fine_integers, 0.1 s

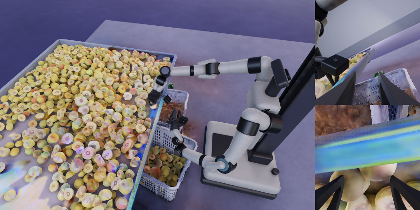R 613 -97 428, 23 -7 -97, 22 97 -2, 65. L 437 -20 460, 8 -95 30, -86 -22 -47, 32. Camera 381 799 1399, 15 -66 -74, -97 -22 1
61299,-9684,42755,3231,28814,-651,6533,43653,-2022,45999,8183,-12756,18206,3249

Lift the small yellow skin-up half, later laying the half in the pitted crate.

61108,-9125,41845,3295,28892,-341,5948,43665,-2013,45989,8205,-12766,18214,3212
